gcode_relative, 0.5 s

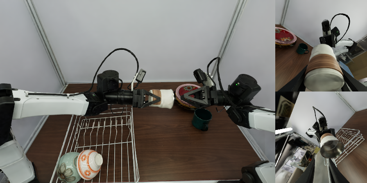R 218 -168 311, 1 100 5, 59 3 -81, 31. L 236 -58 288, 2 -99 -10, -77 -8 63, 64. Camera -170 11 657, 77 0 -63, -1 -100 -1

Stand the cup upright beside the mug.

T1 G91 G1 X-0.3 Y-0.1 Z1.5 A0.1 B-0.3 C0.0 S32.5
T2 G91 G1 X0.0 Y0.0 Z0.5 A0.0 B0.1 C0.0 S22.6
